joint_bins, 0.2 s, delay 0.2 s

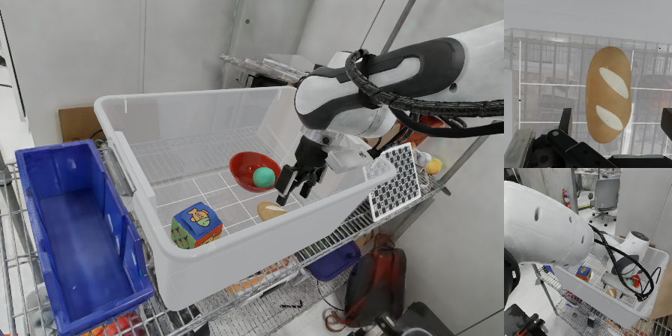R joints -4 49 -8 -85 14 122 -26, 661 -96 105, -15 13 -98, -12 98 15, 88. Camera 362 362 583, 56 -55 -62, -51 -82 26

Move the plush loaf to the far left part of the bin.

128 128 128 128 128 128 128 253
